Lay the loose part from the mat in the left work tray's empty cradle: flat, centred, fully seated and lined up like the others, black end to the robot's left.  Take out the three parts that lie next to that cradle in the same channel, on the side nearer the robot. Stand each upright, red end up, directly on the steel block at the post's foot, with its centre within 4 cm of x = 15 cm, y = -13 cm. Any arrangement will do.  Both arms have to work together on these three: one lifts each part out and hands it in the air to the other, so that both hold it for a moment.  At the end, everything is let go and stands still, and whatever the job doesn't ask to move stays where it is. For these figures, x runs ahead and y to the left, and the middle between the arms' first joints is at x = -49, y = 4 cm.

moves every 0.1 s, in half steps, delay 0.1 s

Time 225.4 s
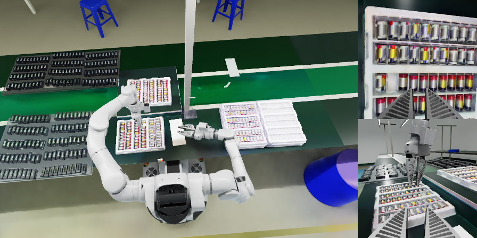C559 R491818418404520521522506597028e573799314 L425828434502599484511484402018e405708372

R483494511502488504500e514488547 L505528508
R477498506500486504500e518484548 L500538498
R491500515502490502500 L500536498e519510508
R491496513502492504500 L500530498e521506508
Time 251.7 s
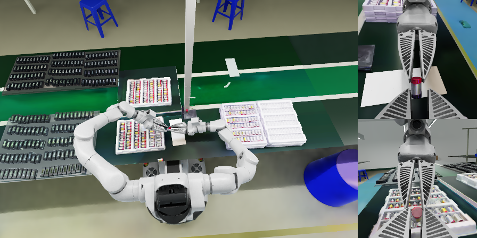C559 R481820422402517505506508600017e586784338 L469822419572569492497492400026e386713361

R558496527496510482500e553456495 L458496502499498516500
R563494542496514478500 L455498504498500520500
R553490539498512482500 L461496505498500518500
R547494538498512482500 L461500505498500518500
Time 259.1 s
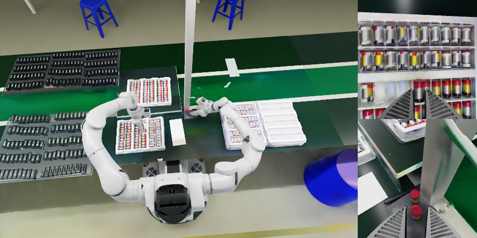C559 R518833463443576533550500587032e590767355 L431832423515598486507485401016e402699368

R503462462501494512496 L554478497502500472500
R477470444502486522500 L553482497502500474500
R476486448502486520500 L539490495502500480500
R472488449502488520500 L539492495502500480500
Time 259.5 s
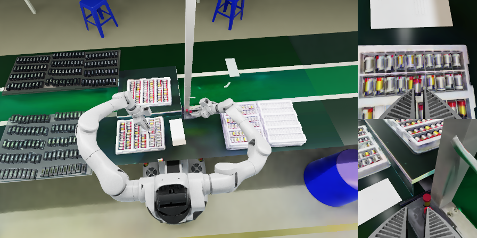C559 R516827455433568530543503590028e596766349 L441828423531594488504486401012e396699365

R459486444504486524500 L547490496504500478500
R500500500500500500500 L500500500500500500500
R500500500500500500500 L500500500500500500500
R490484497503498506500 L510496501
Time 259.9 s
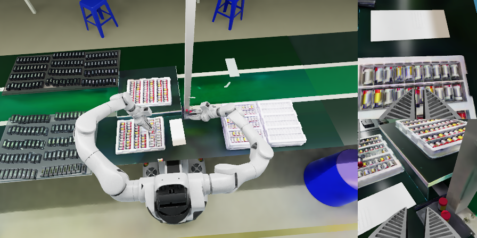C559 R513826451428563529540504592028e598767345 L444827423536593489503487401012e393701364

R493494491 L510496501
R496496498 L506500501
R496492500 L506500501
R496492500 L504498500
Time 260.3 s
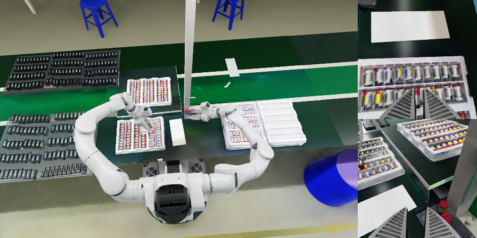C559 R513826450427562528539504592028e598767345 L444827422537592489503487401012e393701364

R496492500 L504498500
R498496500
hold
hold
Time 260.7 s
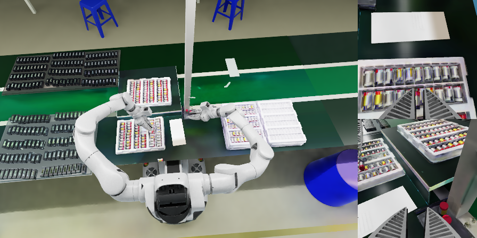C559 R512825450426561528539505592028e598767345 L445827423538592489503487401012e394700364

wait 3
L498504500503502516523
L496508500507502531523
L494508499509504539513
L490508497507504539500
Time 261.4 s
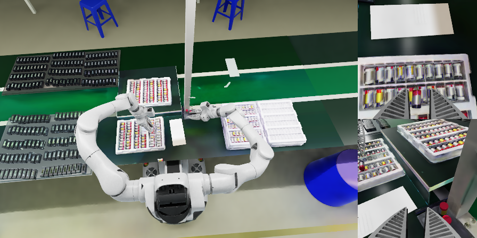C559 R512825450426561528539505592028e598767345 L445828423522597493504491400034e400696365

L490510497507506539500
L490510497507504539500
L492508497509504539500
L494508497509506539500
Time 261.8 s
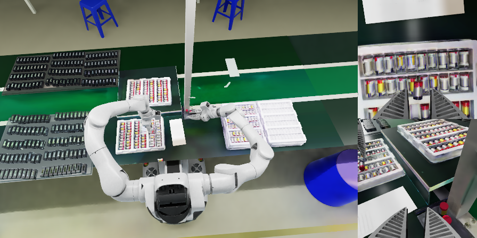C559 R512825450426561528539505592028e598767345 L443830423495600498503498400034e412692369

L496504496504504524500e547508514
L500502496499502508500e511510507
L492504495
L494502499
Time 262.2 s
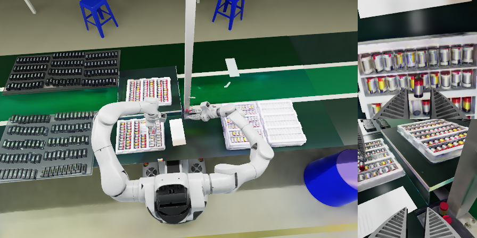C559 R512825450426561528539505592028e598767345 L443831422486599500502500400034e420693371

L496502500
L496502500
L496502500
hold
hold
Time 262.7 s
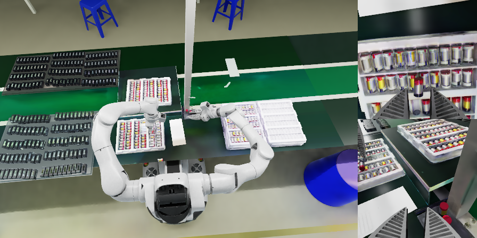C559 R512825450426561528539505592028e598767345 L443831422485599499502500400034e420693371

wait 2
L492510501
L488520501
L488522501502502500500
L492518503
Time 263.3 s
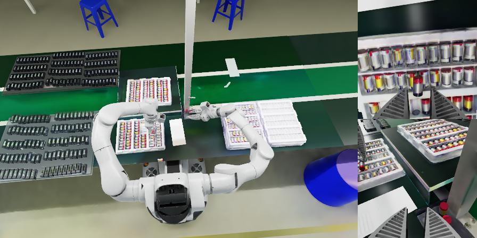C559 R512825450426561528539505592028e598767345 L441834423485599500501500400034e419694372

L494514501
L498512502
L500510504
L502510504
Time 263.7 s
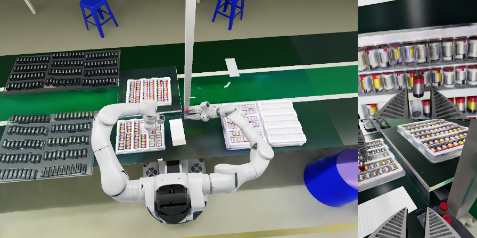C559 R512825450426561528539505592028e598767345 L440836422485599500501500400034e418696372

L502510502
L502510502
L502508502500500500495
L502506504500500500495
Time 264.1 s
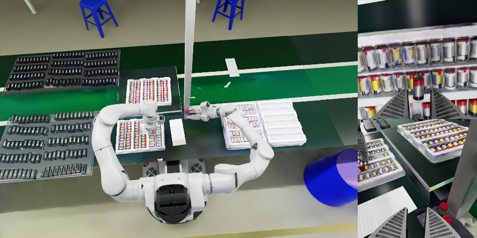C559 R512825450426561528539505592028e598767345 L440838422485599500501500400033e419697373

L502504502500500500492
L500502500500500500495
hold
hold
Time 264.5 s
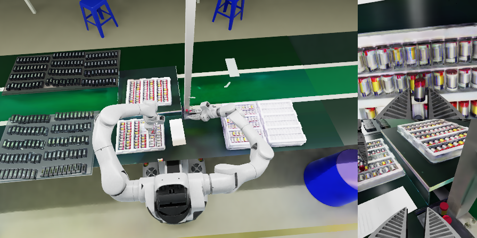C559 R512825450426561528539505592028e598767345 L440839423485599500501500400025e419698373

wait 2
L500500500500500500487
L500500500500500500487
L500500500500500500495
hold
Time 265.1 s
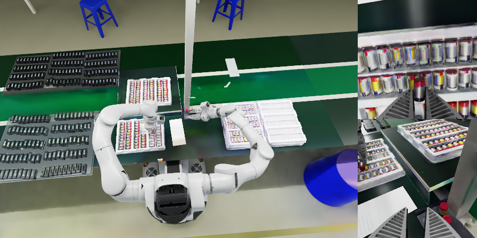C559 R512825450426561528539505592028e598767344 L440839423485599500501500400017e419697373

hold
L500500500500500500506
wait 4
R487498487501496506500 L500496500
R472494473501492512500 L500490500
R469500465501490516500 L502470500
R469500465503490516500 L500454498
R469500465503490516500 L510450499499500484500
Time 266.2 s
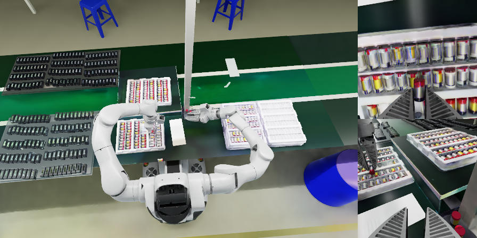C559 R506823444419553524532506595028e598769342 L440834423484599500501500400017e416695371

R469500465501490516500 L522454500499500468500
R469500465501490516500 L534462499498498460500
R467498465503490516500 L542468500498498460500
R467498465503490516500 L547478496498500460500
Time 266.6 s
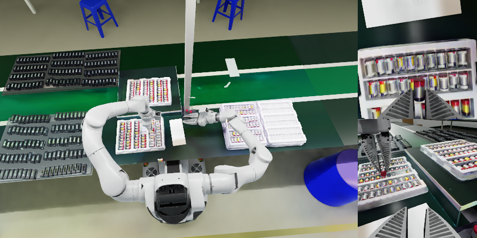C559 R500822437411543519524508597028e597773340 L446827422509600498500498400017e404692366

R467500465501490516500 L549482494498500460500e426534475
R465500465501490516500 L551488492496498459500e434544478
R465500465501490516500 L545496490494498459500
R465500463501490516500 L547496492496500459500
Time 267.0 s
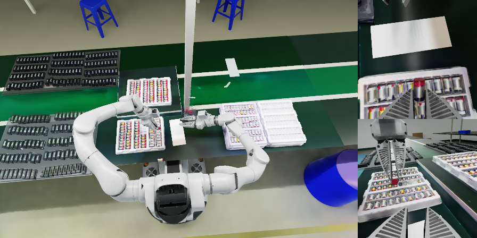C559 R494820431406532513516508598028e594777339 L456824421537593496499496400017e392698362

R465500465501490516500 L547496494496500459500
R478504478501494510500 L527500494496498476500
R482502480501496510500 L522502496498498480500
R478502476501494510500 L532496497498500476500
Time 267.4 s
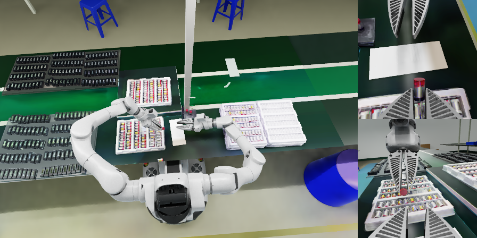C559 R489820426403523508510507599028e590781338 L464823421555583495498495400017e386706360

R478502476499494510500 L530498497498500476500
R485502485499496506500 L516500497497500486500
R489504487500496504500 L514500497497498488500
R489504487500496504500 L518496500499498488500
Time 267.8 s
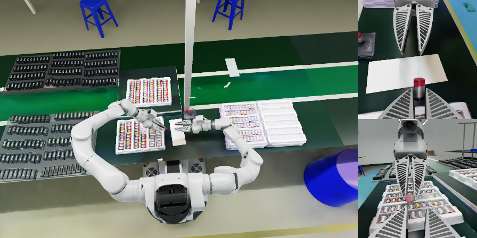C559 R486819423402518505506508600028e588783338 L468823420565575494497494400017e384711360

R487502489500498504500 L514498499499500488500
R489502489500498504500 L514498501499500490500e494526497
R491502489500498504500 L512500499499500490500
R491504489500498504500 L507506495497500492500
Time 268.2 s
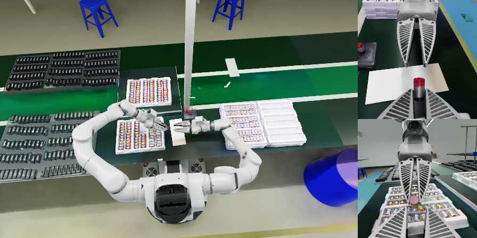C559 R484819421401516504505507600028e586784338 L471822420571570493497494400017e384715360

R491504489500496504500 L508502497499500492500
R491504489e501496508 L512498499499500492500
R494500495e505492507 L508498501
R501496506 L504498500
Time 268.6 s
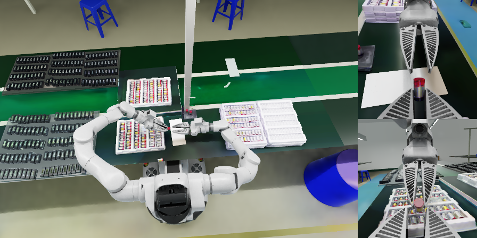C559 R483820419401514501503508600028e586785338 L472823420574567493496493400017e383718360

R500496504 L504496500
L502496500
L502496500
L502496500
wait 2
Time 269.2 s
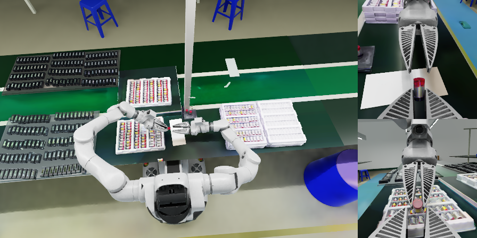C559 R483819419401514502503507600028e586784339 L473823420574567492496493400017e384718360

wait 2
R484502501500500502500
R470504501500502504500
R468508499
R472512494
R481512492
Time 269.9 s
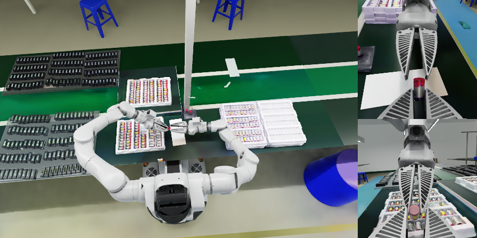C559 R478819421401512503504507600028e584785339 L473823420574567492496493400017e384718360

R489508493
R494508495498498498486
R497510494498498498486
R498510496500500498494
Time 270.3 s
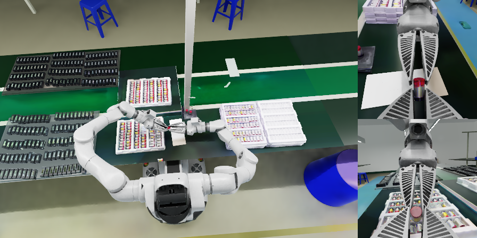C559 R476819420401511503503508600017e583786339 L472823420574567493497493400017e384718360

R500510498
R500510498
R500510498
R500510498500500498506
R500510498
R500510498
R500510498
R500508498 L502500498500500500514
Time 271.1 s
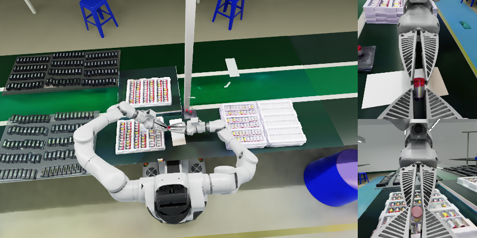C559 R476819420401511503504507600017e583786339 L472823420574567493497493400017e384718360

R500508498 L502500498500500500509
R500508496
R499506494
R498504496
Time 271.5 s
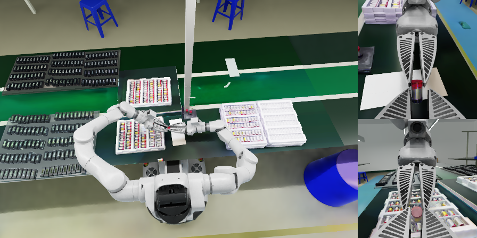C559 R476820420401512503504507600017e584786339 L473823419574567492496493400026e383718360

hold
R530498507497504492500 L489494487501498506509
R559496515495508486500 L478490474501498512510
R565492520497510486500 L476484476503498514506
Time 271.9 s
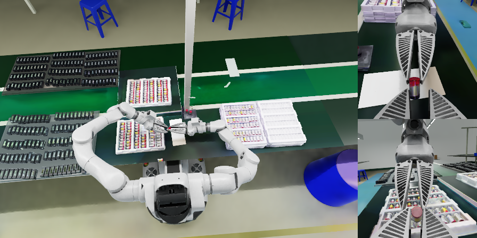C559 R481820421402517505507509599017e587783338 L471822416572569493497492400033e381716357

R562496526497510484500 L480488472503498516500
R563498534496512480500 L483494464502498518500
R557494535496512482500 L487496469502498518500
R555492539498512482500 L489498467502498518500
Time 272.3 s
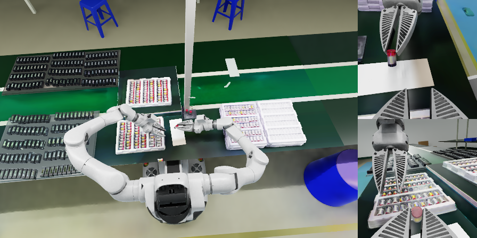C559 R493821426406531512515510598017e596776336 L468821409563577494500493400034e377709352

R556496545498514480500 L489500463502498520500
R550494543498512482500 L489500467503500516500
R550496545498512482500 L489500467503500516500e489490483
R552498553496514480500 L487504463502498520500e493490487
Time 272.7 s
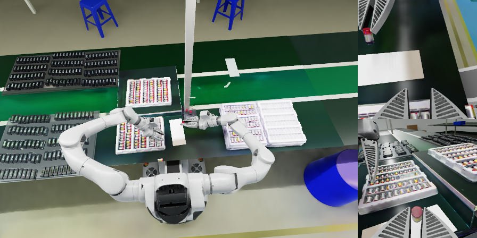C559 R504822434412544519525510596017e600769338 L467821402553585496501494400034e376704349

R546498548498512480500 L491506463500498518500
R544498550500510480500 L493506463500498518500
R547504554498512480500 L493506463502498518500
R542504552498512482500 L495504465503500516500
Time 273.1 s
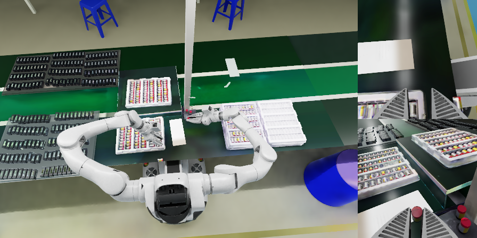C559 R513824444422557524535508593017e601766342 L465823394541591497504495400034e376702349

R537510553498512482500 L495506465502500518500
R537516557496512480500e475506536 L493510463502500520500
R531512553498512482500e473506534 L493510465502500518500
R512524545497512484500 L493512465502500518500e520502522
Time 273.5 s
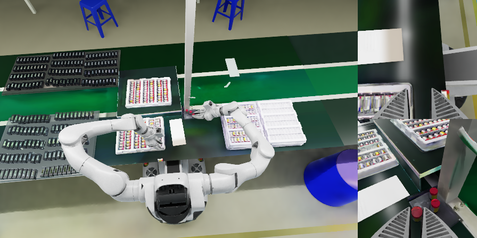C559 R521828454433568529543505590017e597766348 L464825386530595498506496400034e380699352

R506542545498512480500 L493516461500500520500e527504531
R499536538497510484500 L494520457498500518500
R494516524499506494500 L495522463500500518500
R495506510 L495526467500500518500
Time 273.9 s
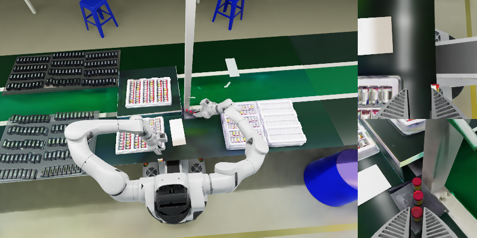C559 R522836461443576532550501587017e592767353 L463828379518598500508498400034e386699357

R500506504 L497524470501502516500e555486537
R500504502 L497514484501502510500e542474522
R500502502 L502508502503500506500
R500502502 L502512502503498508500
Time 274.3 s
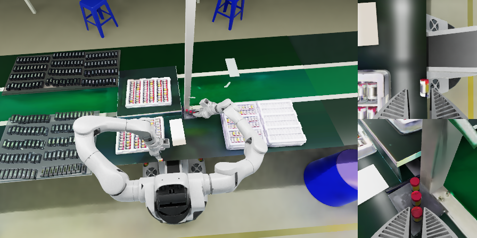C559 R522837461443576532550501587017e591767353 L462832375509600499508499400034e394697363

R498502502 L500516496501500508500e546482520
R498504500 L498516496499502508500e545476516
L505506507
R500504500 L504506504504500504500
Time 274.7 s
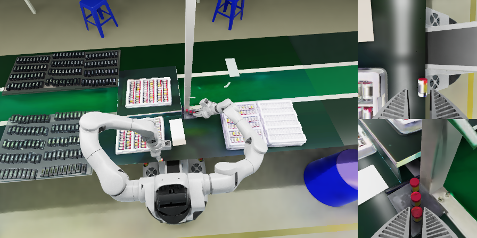C559 R522837461443576532550501587017e591768353 L462835373504600499508499400034e401694366

R500504500 L502508500e533486509
R502504498 L500512498500500504500e537484509
R502506498 L504504504502500504500
R500506498 L504502504
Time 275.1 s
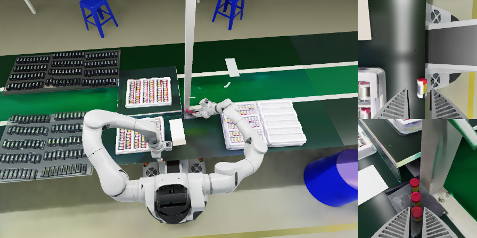C559 R522837461443575532550501587017e591768353 L462836372501600500509500400034e406692367

R502504498 L502500504
R502504498
R502506498
R502504498
R502504498
R502504498
R502504498
R502504498500500498516 L499510494
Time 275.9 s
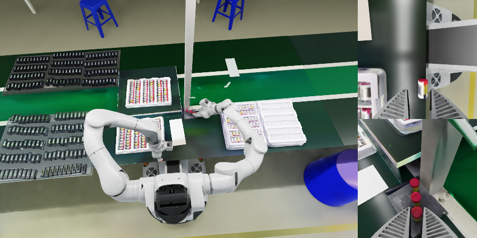C559 R522837461443575532550501587017e591768353 L462836373501600500509500400034e407693368

R502504498500500498516 L497520486
R500502498500500500511 L497526484
R502498500 L501526490
R506488499 L502524496
